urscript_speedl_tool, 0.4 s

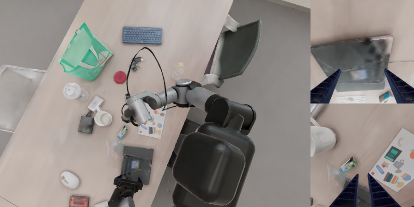R -127 1043 54, -24 97 -3, 92 24 32, 21. L -144 1134 -290, 3 98 20, -98 -1 19, 95. Camera 1186, 0 99 13, 100 0 0

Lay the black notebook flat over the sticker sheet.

speedl(in_tool([-0.148, -0.006, 0.040, -0.18, -0.31, 0.49]), a=5) # right
rq_move(243) # right
speedl(in_tool([0.144, -0.063, -0.025, -0.05, -0.01, -0.24]), a=5) # left
rq_move(0) # left
